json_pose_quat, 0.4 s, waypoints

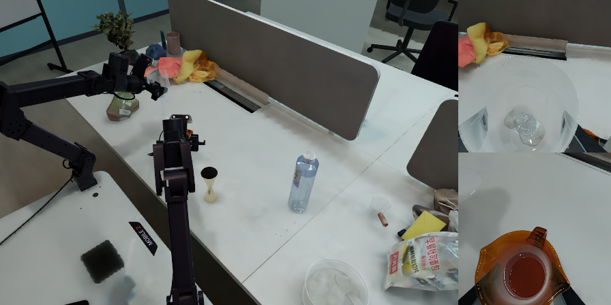R 358 225 48, 57 59 -57, 72 -69 0, 51. L 353 356 226, 88 12 -45, 13 -99 0, 76. Camera -101 -564 838, 47 55 -69, 76 -65 0
{"right": {"position": [0.358, 0.225, 0.048], "rotation": [0.181, -0.814, -0.348, -0.429], "gripper": 0.051}, "left": {"position": [0.353, 0.356, 0.226], "rotation": [0.034, -0.850, -0.055, -0.523], "gripper": 0.076}}

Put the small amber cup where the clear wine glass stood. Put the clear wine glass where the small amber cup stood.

{"right": {"position": [0.359, 0.226, 0.050], "rotation": [0.184, -0.813, -0.346, -0.432], "gripper": 0.009}, "left": {"rotation": [0.035, -0.850, -0.055, -0.522], "gripper": 0.036}}
